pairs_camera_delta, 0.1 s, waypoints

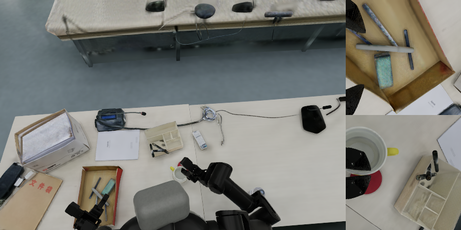R 67 323 1199, -37 4 93, 64 -72 28, 8. L -409 500 1139, -7 -6 100, 59 -81 -1, 92. Camera 1323, -2 -48 -88

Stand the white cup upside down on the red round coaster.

R: position x=+0 y=+1 z=+0 rotation rx=+0.2 ry=+0.2 rz=+0.1 grip=-8 | L: position x=+4 y=-9 z=-9 rotation rx=-0.6 ry=+0.3 rz=+0.1 grip=-1
